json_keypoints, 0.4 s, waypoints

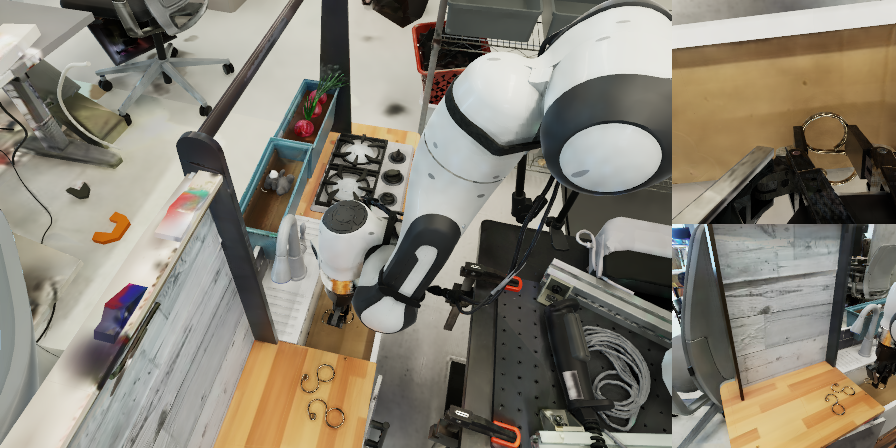R 574 -61 88, 0 -5 -100, 3 100 -5, 35. Camera 453 380 945, 19 -61 -77, -95 -30 0
{"arm": {"points": [573.7, -55.6, 207.6, 573.3, -88.3, 89.0, 574.6, -33.8, 86.5]}}

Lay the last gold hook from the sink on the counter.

{"arm": {"points": [561.9, 34.1, 273.5, 567.4, 19.6, 154.1, 568.1, 39.6, 153.4]}}
